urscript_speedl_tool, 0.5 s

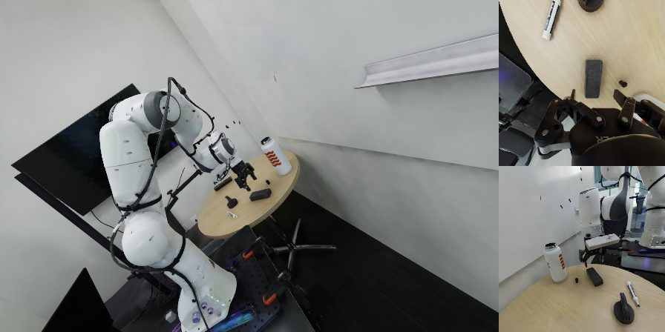R -302 493 964, 2 100 -2, 42 1 91, 87. Camera 585, -24 36 90, 84 55 0

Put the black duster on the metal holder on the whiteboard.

speedl(in_tool([0.000, 0.000, 0.081, 0.00, 0.00, 0.00]), a=5)
rq_move(1)
